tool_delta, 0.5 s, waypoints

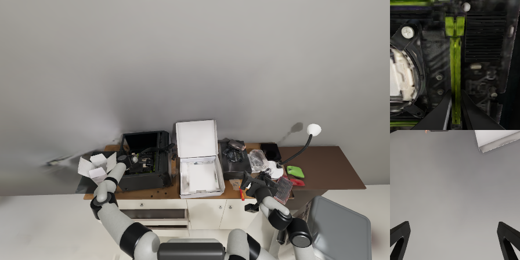R 228 691 351, 0 37 93, -94 -31 12, 89. L -390 1051 577, 9 100 -1, 8 -1 -100, 8. Camera 1127, -2 75 66, 100 3 0

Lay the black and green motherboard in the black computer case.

R500500500500500500499 L491506537501499498492
